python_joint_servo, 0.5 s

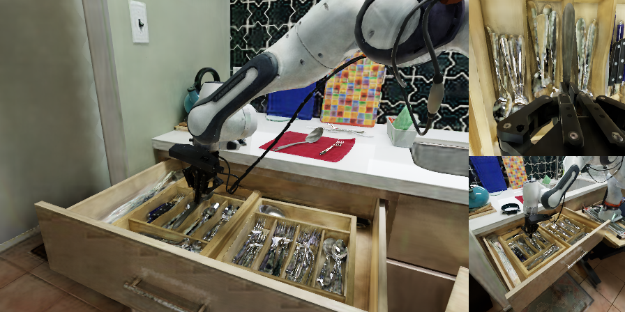R joints -1 46 5 -84 5 139 70, 753 61 -112, 13 12 -98, 94 30 17, 9. Camera 140 527 298, 66 -67 -34, -71 -71 0
arm.servo_j([-0.009, 0.807, 0.084, -1.473, 0.096, 2.430, 1.222])
arm.gripper.move(0.009)

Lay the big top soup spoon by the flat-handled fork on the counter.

arm.servo_j([-0.015, 0.758, 0.087, -1.516, 0.103, 2.413, 1.225])
arm.gripper.move(0.000)
